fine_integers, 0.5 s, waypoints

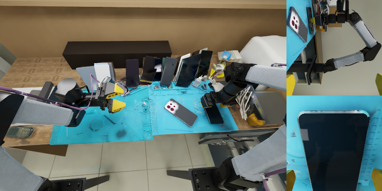R 310 -404 31, -2 1 -100, 0 -100 -1, 88. L 299 57 155, -1 -100 0, 2 0 100, 92. Camera 55 2 565, 53 -7 -85, -7 -100 4
30952,-40423,3111,-31355,-35,255,8838,29940,5652,15530,15736,110,-193,9239

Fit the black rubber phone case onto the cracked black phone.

31488,-26192,7072,-29279,-8782,-2547,8866,29937,5651,15530,15745,112,-180,9300
